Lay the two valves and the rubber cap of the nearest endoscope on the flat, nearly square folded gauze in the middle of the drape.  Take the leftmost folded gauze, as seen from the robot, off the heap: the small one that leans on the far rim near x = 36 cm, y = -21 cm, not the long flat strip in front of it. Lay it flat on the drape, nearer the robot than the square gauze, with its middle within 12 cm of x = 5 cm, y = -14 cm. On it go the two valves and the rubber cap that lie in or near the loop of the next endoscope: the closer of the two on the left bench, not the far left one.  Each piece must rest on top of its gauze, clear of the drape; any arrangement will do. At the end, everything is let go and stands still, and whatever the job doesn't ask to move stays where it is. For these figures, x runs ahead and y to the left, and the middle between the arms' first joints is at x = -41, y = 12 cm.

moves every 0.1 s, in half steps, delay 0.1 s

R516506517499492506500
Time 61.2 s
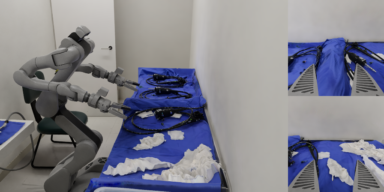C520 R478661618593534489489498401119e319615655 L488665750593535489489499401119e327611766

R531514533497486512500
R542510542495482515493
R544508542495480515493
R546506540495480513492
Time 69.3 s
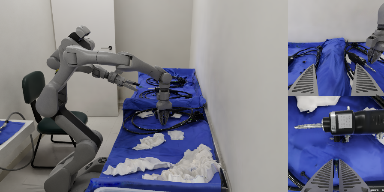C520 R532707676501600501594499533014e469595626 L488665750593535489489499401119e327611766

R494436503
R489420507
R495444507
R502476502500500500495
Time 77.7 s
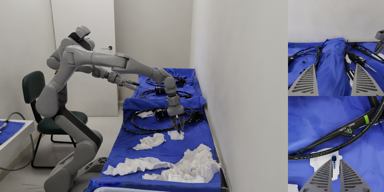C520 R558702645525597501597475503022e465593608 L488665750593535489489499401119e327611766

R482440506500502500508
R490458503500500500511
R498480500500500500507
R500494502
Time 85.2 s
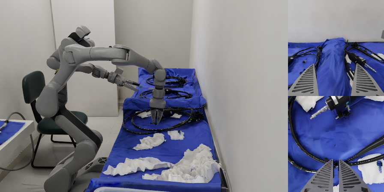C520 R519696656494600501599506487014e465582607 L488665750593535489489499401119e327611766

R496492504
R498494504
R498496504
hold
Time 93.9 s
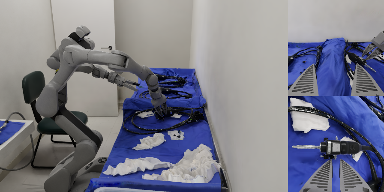C520 R534697692529589535585459534022e461589600 L488665750593535489489499401119e327611766

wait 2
R500504502
R502510504
R503512506
R503512506
R500510504
R502510504
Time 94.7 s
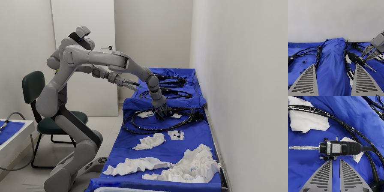C520 R534699693529589535585459534022e462590601 L488665750593535489489499401119e327611766

R502510504
R502512504
R502510504
R502510504
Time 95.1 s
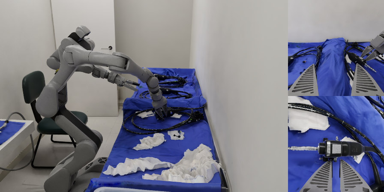C520 R535701694529589535585459534022e462591602 L488665750593535489489499401119e327611766

R502512504
R502510504
R500510504
R502510504
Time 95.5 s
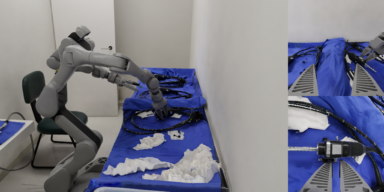C520 R535702695529589535585459534022e462593603 L488665750593535489489499401119e327611766

R502510504
R500508504
R500500500
R500500500
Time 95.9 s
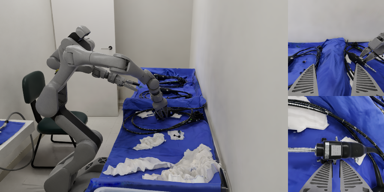C520 R536703695529589535584459534022e463594604 L488665750593535489489499401119e327611766

R500498500
R498500498
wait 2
R499500494
R501502492
R503502488
R504502483
R506504481
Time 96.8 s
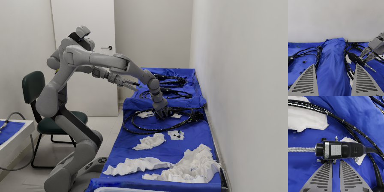C520 R536703695529589536584459534022e462594603 L488665750593535489489499401119e327611766

R508506479
R508506477
R506506477
R506506475
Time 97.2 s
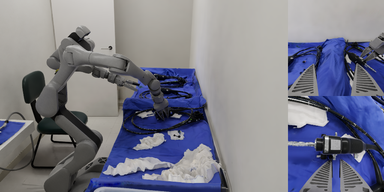C520 R538704692529589536584459534022e462594602 L488665750593535489489499401119e327611766

R508506475
R506506479
R509498485
R511492487
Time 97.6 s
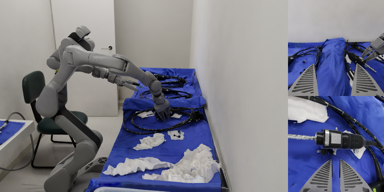C520 R539704689529589536584459534022e461594601 L488665750593535489489499401119e327611766

R513490489
R511488489
R509484487
R509482485
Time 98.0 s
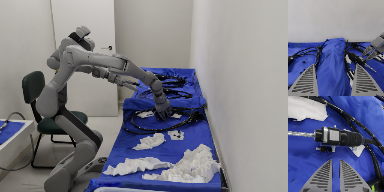C520 R540703688529589535585459534022e461593600 L488665750593535489489499401119e327611766

R507480485
R503488492
R500494496
hold
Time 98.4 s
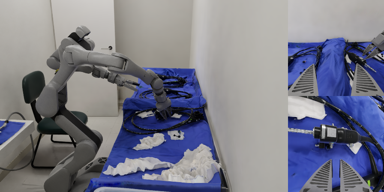C520 R541700686529589535585459534022e461591599 L488665750593535489489499401119e327611766

hold
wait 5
R496502504506498503500
R495502509513496507500
R495506507515496509500
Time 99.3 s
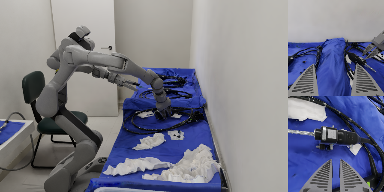C520 R541699686528588538584459535022e460592599 L488665750593535489489499401119e327611766

R493506509515496509500
R493506511515496509500
R493504511515496509500
R493504511515496509500
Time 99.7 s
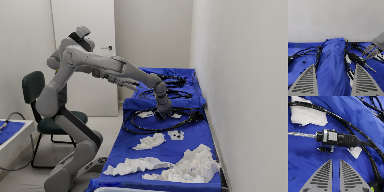C520 R539700688521586547585460534022e459596598 L488665750593535489489499401119e327611766

R493504511513496509500
R493506511513496509500
R491506513515496511500
R489506513517496510500
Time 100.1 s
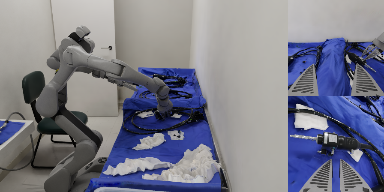C520 R538700690515582556586462533022e458600599 L488665750593535489489499401119e327611766

R491506513515496509500
R495506509509498505500
R497504506
R499502506
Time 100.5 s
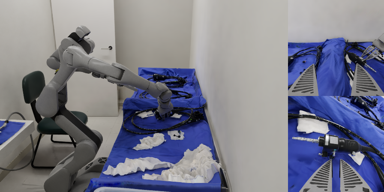C520 R537700691510578562587464532022e458605601 L488665750593535489489499401119e327611766

R501500506
R501504508
R501506512
R499508512
R501506510
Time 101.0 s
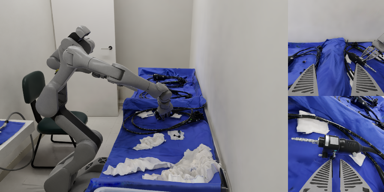C520 R537701692509578562587464533022e458606602 L488665750593535489489499401119e327611766

R503508508
R503508510
R503506510
R503504508
